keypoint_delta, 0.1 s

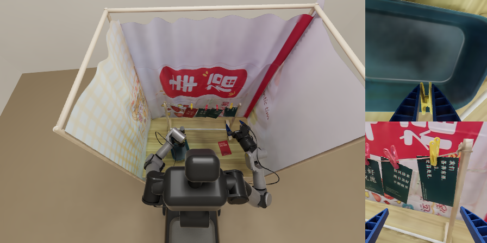R 360 1066 549, -26 26 93, 96 -1 27, 102. L -48 1371 519, 3 99 15, -48 -12 87, 15. Camera 1456, -2 88 47, 100 2 0

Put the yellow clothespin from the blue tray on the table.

L509454484513498503497496528
